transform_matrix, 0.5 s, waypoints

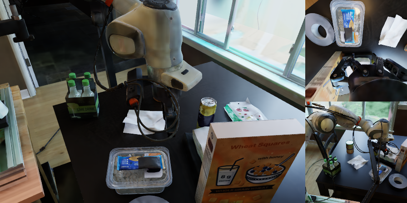R 496 -530 161, 9 -4 -99, 46 89 1, 71. Camera 197 -922 602, 43 69 -58, 85 -52 0
matrix: -0.881 0.463 0.094 0.496 0.462 0.886 -0.038 -0.530 -0.100 0.010 -0.995 0.161; gripper: 0.071

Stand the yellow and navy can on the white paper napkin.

matrix: -0.866 0.478 0.147 0.663 0.469 0.878 -0.094 -0.490 -0.174 -0.013 -0.985 0.211; gripper: 0.083
